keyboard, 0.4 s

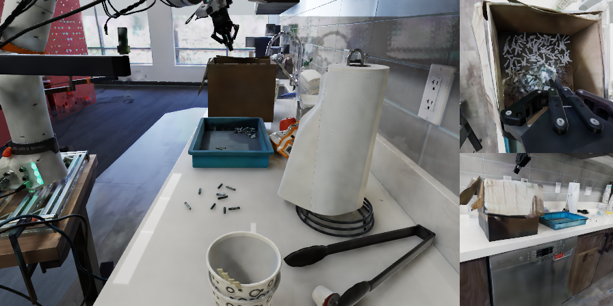R 4 63 1336, 33 90 29, 94 -30 -15, 5. Camera 380, 0 39 92, 100 0 0

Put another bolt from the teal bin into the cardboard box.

> x5
